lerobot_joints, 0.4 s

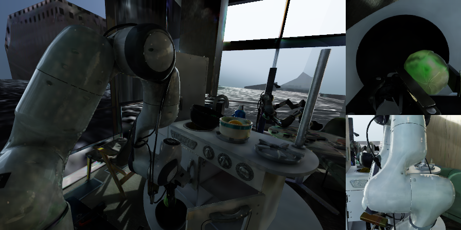R joints -31 26 11 -151 -19 183 49, 424 -86 113, 14 7 -99, 78 61 15, 59. Camera -79 -352 687, 86 46 -24, 48 -88 4
{"j1.pos": -30.5, "j2.pos": 26.4, "j3.pos": 10.7, "j4.pos": -150.6, "j5.pos": -18.9, "j6.pos": 183.3, "j7.pos": 49.1, "grip.pos": 67}

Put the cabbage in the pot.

{"j1.pos": -31.4, "j2.pos": 23.7, "j3.pos": 11.1, "j4.pos": -152.2, "j5.pos": -20.0, "j6.pos": 182.0, "j7.pos": 49.4, "grip.pos": 21}
